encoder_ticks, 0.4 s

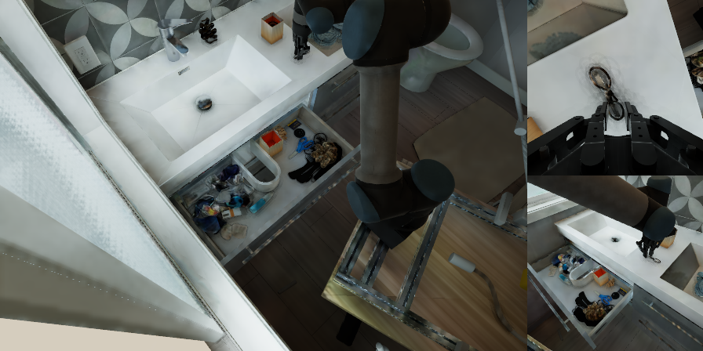R joints -207 -53 86 -124 -90 88, 672 -188 35, 0 0 -100, -91 41 0, 21. Camera 4 596 983, 33 -31 -89, -65 -76 2
-303,1450,3027,642,1022,3044,21

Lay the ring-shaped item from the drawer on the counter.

-303,1456,3032,632,1022,3045,11
